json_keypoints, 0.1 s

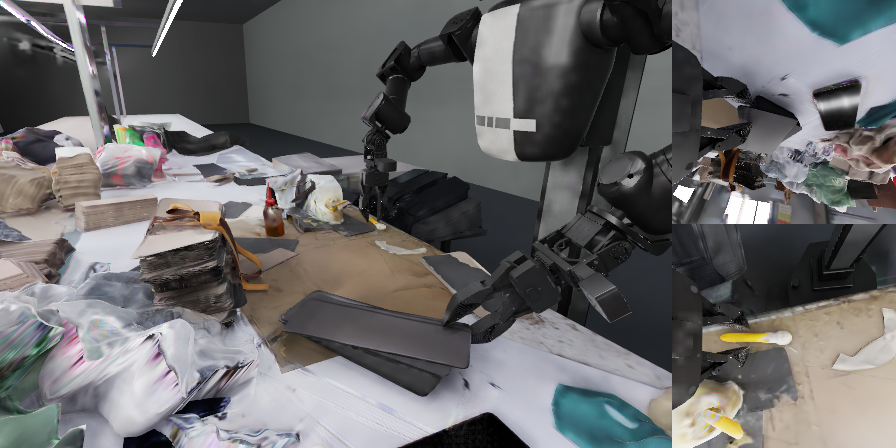R 230 -372 12, 0 0 -100, 100 -4 0, 32. L 376 308 46, 76 -22 -61, 59 -16 79, 34. Camera 724 773 411, -29 -90 -32, -95 31 0
{"right": {"points": [229.9, -371.5, 131.8, 203.9, -370.5, 11.8, 256.2, -372.7, 11.8]}, "left": {"points": [285.0, 335.1, 119.4, 391.9, 304.1, 67.1, 360.2, 312.9, 24.6]}}

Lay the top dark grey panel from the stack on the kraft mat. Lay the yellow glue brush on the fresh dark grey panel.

{"right": {"points": [227.5, -371.8, 129.1, 214.6, -371.5, 9.1, 240.4, -372.6, 9.1]}, "left": {"points": [281.9, 338.0, 119.3, 383.3, 308.6, 59.4, 361.7, 314.6, 30.9]}}
